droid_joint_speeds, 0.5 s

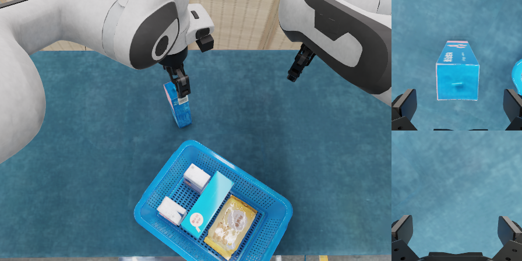R joints -7 10 4 -107 -1 117 -102, 603 -287 276, 0 0 -100, 81 -59 0, 85. L joints 15 15 -40 -107 11 120 -8, 572 27 260, 2 -1 -100, -91 -42 -1, 85. Camera 199 -22 824, 39 -1 -92, -1 -100 0

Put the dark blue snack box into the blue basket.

[0.00, 0.00, 0.00, 0.00, 0.00, 0.00, 0.00, 0.00, -0.01, 0.00, 0.01, 0.00, 0.00, 0.00, 0.00, 0.00]
